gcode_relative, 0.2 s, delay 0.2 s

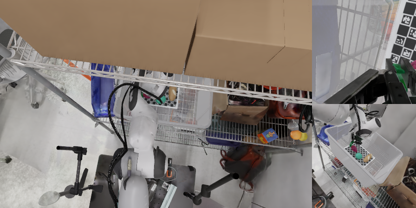R 763 138 109, -3 46 -89, 24 -86 -46, 15. Camera 324 -40 1328, 28 5 -96, 17 -99 0

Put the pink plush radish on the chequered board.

G91 G1 X0.3 Y-0.3 Z-4.4 A0.1 B0.2 C0.0 S0.0
